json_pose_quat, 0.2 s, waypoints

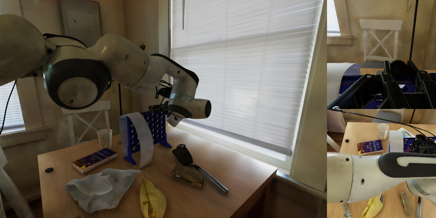R 763 142 265, 1 99 -13, 100 -2 -2, 31. Camera 181 -517 461, 69 69 -23, 70 -71 -1
{"arm": {"position": [0.763, 0.142, 0.265], "rotation": [0.468, -0.539, -0.523, -0.466], "gripper": 0.031}}

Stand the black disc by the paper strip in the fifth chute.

{"arm": {"position": [0.767, 0.140, 0.261], "rotation": [0.466, -0.535, -0.521, -0.475], "gripper": 0.000}}
